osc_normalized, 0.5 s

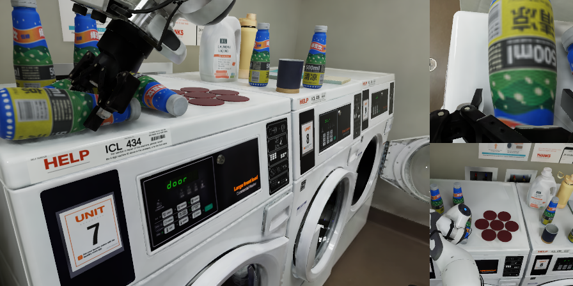R 664 234 17, 18 58 -79, 98 -7 17, 85. Camera 202 432 145, 61 -72 -33, -75 -66 5

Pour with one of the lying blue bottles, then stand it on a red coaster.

[-0.001, 0.003, -0.003, 0.000, 0.000, 0.000, -0.06]
